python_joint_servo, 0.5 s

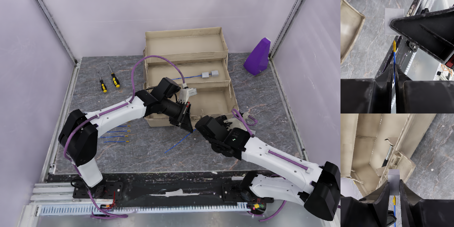R joints 53 61 45 -39 42 105, 237 -135 169, 79 -6 -61, -57 -43 -70, 16. L joints -45 101 77 -27 39 -23, 213 -73 171, -10 -80 -59, -55 -45 71, 1. Camera -166 -18 943, 50 3 -86, 2 -100 -2
right.servo_j([0.920, 1.057, 0.778, -0.679, 0.741, 1.835])
right.gripper.move(0.016)
left.servo_j([-0.780, 1.754, 1.339, -0.465, 0.688, -0.400])
left.gripper.move(0.001)

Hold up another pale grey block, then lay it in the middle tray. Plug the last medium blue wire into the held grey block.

right.servo_j([0.953, 1.055, 0.777, -0.678, 0.740, 1.833])
right.gripper.move(0.000)
left.servo_j([-0.780, 1.755, 1.342, -0.459, 0.688, -0.400])
left.gripper.move(0.000)
